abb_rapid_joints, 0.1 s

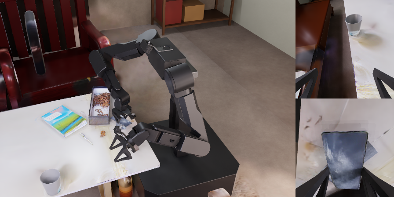R joints -61 32 115 -117 -40 18 76, 330 -124 33, 6 -12 -99, 88 47 0, 56. L joints -11 -17 10 129 12 -2 -61, 465 299 183, 85 7 -53, -1 -99 -15, 99. Torso joints 220. Base. Camera 653 1352 1214, -26 -78 -56, -95 32 0
T_ROB_R: MoveAbsJ [-61.5,31.7,115.4,-116.8,-40.4,17.9,75.9], vmax, fine, tool0;
T_ROB_R: g_MoveTo 55.5;
T_ROB_L: MoveAbsJ [-11.5,-17.1,10.1,129.0,12.3,-1.7,-60.9], vmax, fine, tool0;
T_ROB_L: g_MoveTo 98.9;
Set_torso [220.0];
Set_base [0.0,0.0,0.0];

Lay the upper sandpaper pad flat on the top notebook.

T_ROB_R: MoveAbsJ [-63.0,32.2,114.4,-119.9,-43.7,16.8,79.1], vmax, fine, tool0;
T_ROB_R: g_MoveTo 49.7;
